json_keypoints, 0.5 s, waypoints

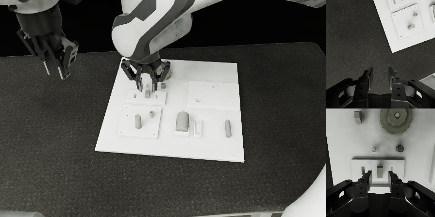R 559 13 59, -1 -1 -100, -19 -98 1, 30. L 420 200 257, 0 0 -100, -51 -86 0, 27. Camera -124 14 706, 67 -4 -74, -8 -100 -1
{"right": {"points": [559.9, 14.1, 179.1, 563.9, 37.9, 59.0, 554.6, -11.3, 59.3]}, "left": {"points": [419.7, 200.2, 376.9, 408.1, 179.8, 256.9, 432.3, 220.4, 257.0]}}

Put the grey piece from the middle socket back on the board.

{"right": {"points": [559.9, 14.5, 159.5, 563.7, 38.4, 39.3, 554.5, -10.9, 39.7]}, "left": {"points": [419.5, 200.3, 376.9, 408.1, 179.9, 256.8, 432.2, 220.5, 256.9]}}
